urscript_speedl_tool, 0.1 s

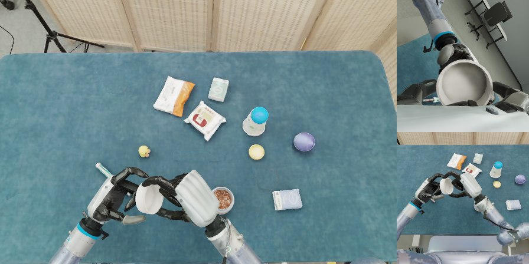R -98 604 93, -95 29 -7, -28 -77 57, 67, tips -14 92 119, -32 148 130, -32 79 85, -47 75 75, -63 69 70. L -120 608 98, 89 -44 -15, 5 -23 97, 77, tips 4 81 127, 21 147 138, 27 74 102, 42 71 88, 56 65 74. Camera 846, 0 93 37, 100 0 0

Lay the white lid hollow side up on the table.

speedl(in_tool([-0.050, -0.097, 0.020, 0.38, -0.12, -0.01]), a=5) # right
rq_move(200) # right
set_thumb([0.000, 0.000, 0.000]) # right
set_index([0.000, 0.000, 0.000]) # right
set_middle([0.000, 0.000, 0.000]) # right
set_ring([0.000, 0.000, 0.000]) # right
set_little([0.000, 0.000, 0.000]) # right
speedl(in_tool([-0.025, 0.003, -0.135, 0.00, 0.00, 0.00]), a=5) # left
rq_move(47) # left
set_thumb([0.000, 0.000, 0.000]) # left
set_index([0.000, 0.000, 0.000]) # left
set_middle([0.000, 0.000, 0.000]) # left
set_ring([0.000, 0.000, 0.000]) # left
set_little([0.000, 0.000, 0.000]) # left
